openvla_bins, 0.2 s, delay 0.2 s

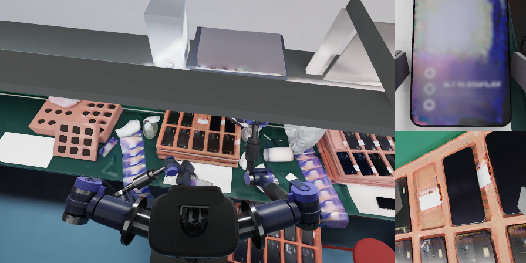R 200 -92 1384, -24 -10 96, 81 53 26, 90. L -17 338 1382, 44 58 68, -28 81 -51, 76. Camera 1371, 3 -53 -85

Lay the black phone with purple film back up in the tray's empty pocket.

128 128 128 128 128 128 254 127 113 105 128 128 128 166
